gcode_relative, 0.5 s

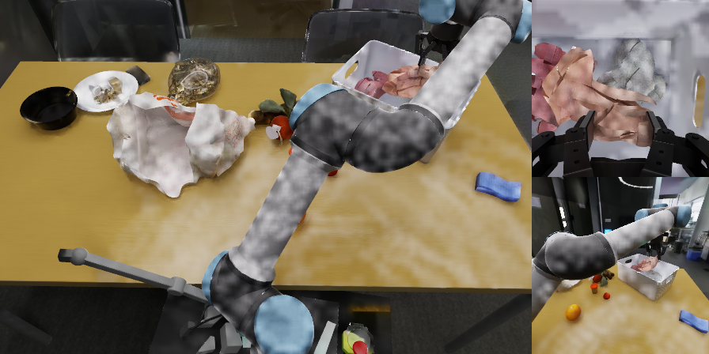R 741 -323 231, 7 -5 -100, -47 -88 1, 48. Camera -214 -2 852, 61 10 -78, 16 -99 -1

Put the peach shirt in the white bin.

G91 G1 X-4.7 Y-4.5 Z-19.4 A1.0 B1.2 C-0.1 S9.0
